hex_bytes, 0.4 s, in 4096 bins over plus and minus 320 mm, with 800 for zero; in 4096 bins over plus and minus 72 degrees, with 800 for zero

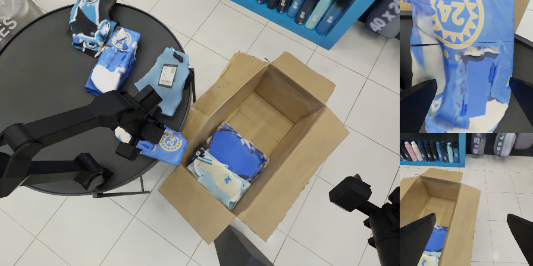R 368 467 0, 42 65 63, 85 -3 -53, 86. L -183 708 174, 7 100 -7, -42 -3 -91, 86. Camera 753, 0 97 26, 100 0 0

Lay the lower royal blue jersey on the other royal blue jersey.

8008008008008008000058107F180A8028027F53DD
